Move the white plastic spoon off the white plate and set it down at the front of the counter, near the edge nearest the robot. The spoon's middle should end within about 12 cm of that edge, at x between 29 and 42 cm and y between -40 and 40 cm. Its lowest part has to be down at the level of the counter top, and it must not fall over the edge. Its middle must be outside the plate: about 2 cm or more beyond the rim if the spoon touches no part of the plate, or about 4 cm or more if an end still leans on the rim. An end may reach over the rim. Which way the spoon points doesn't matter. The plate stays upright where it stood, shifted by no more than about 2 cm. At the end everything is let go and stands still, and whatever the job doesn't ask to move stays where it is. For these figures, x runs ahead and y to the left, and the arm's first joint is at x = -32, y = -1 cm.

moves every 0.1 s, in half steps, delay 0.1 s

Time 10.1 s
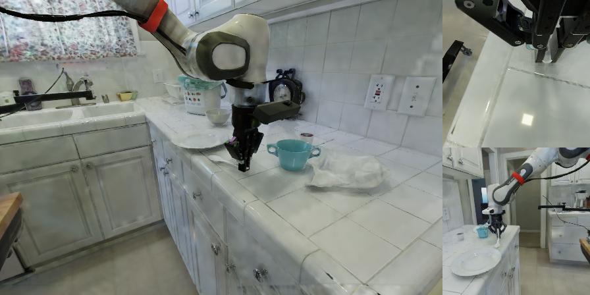C522 R514569381497600500430498429012e419449336

R505510504506498500490
R505510504507498501490
R502510504507498501490
R502510504
R500506503
R499502504
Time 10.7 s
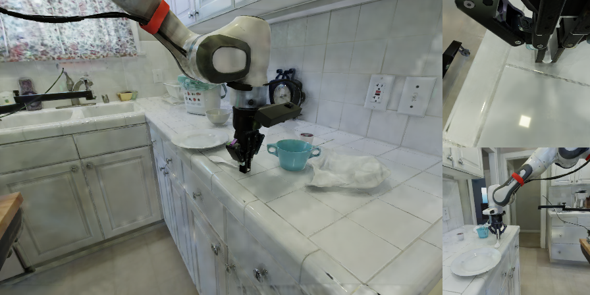C522 R515570381497600502430499428012e420450336

R499502504
R499500504
R497500503
hold
hold
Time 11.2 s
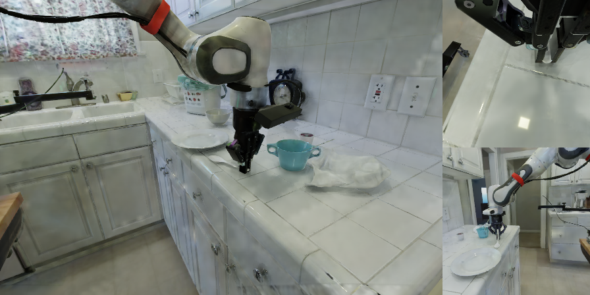C522 R515570381497600503430500428012e420450335

hold
hold
R500498500498500499519
R500498500498500499519
R500500500498500499519
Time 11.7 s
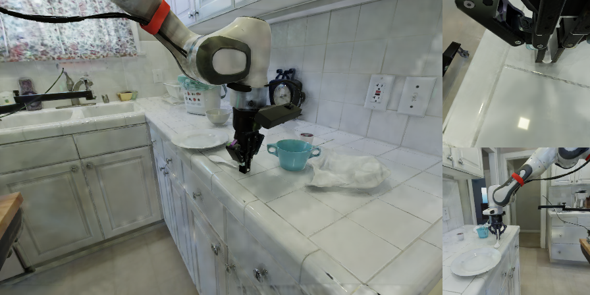C522 R515570381497600503430500428016e420450335

R498500499497500500510
hold
hold
hold
hold
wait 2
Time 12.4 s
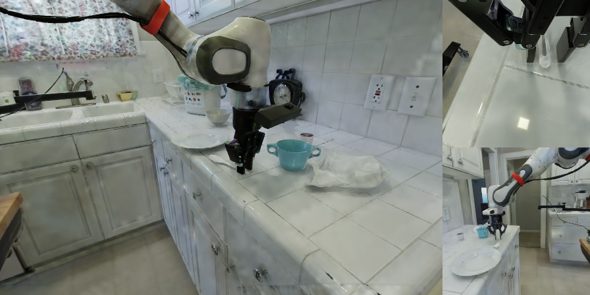C522 R515570382497600503430500428030e420450335

R501500496
R501500496
R500474494499500502540
R500450494500502500540
R494408492500502500540
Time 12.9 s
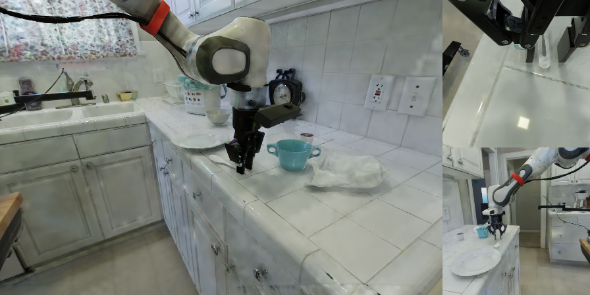C522 R515570382497600503431500428041e419448335

R488372489499502502540
R478360486499502502538
R471364482500502503529
R465392482502500501520
R462420483502500504511
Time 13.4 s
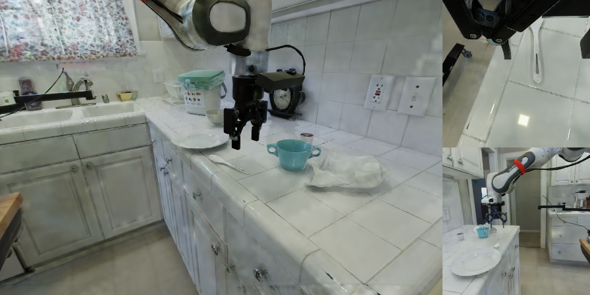C522 R515551380499600501431500428082e414442334

R465454488
R470476492
R477490496505502504500
R480494498505502504500
R484492500506502502500
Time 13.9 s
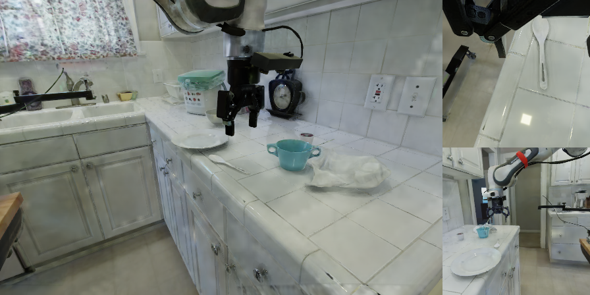C522 R513544379498600500431499428088e411437332

R487488502
R490488502
R492490503
R495494503
hold
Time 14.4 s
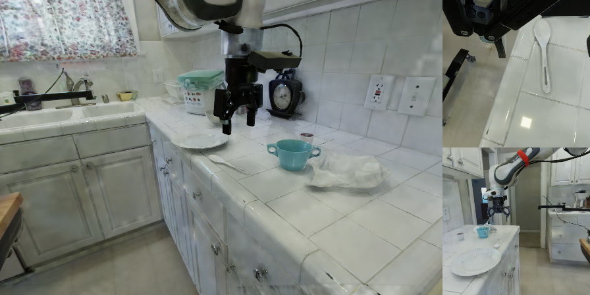C522 R511543378497600502430499429088e410435331

hold
R504504501
R504504501
R507502501
R507502501
R507502501
R504502501
R504502501
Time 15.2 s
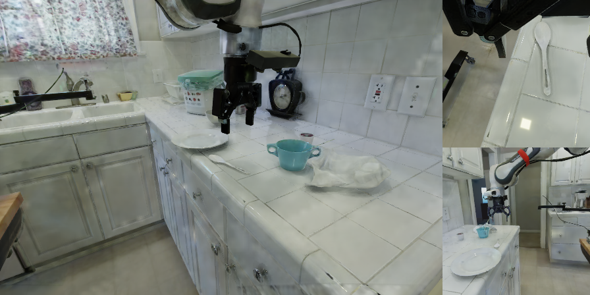C522 R510542379497600503430500429088e409435331

R503504500
R503504500
R503504500
hold
hold
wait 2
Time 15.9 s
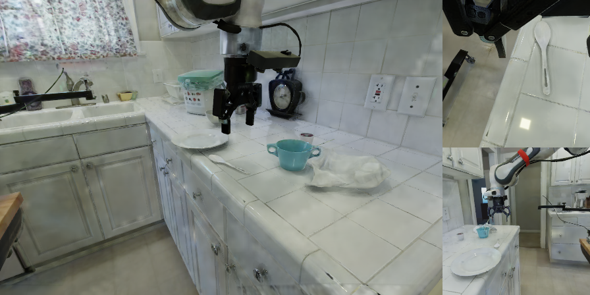C522 R510543379497600503430500428088e409435331

hold
hold
hold
hold
hold
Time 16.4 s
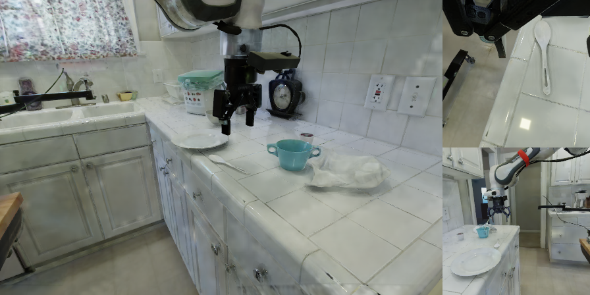C522 R510543379497600503430500428088e409435331

done
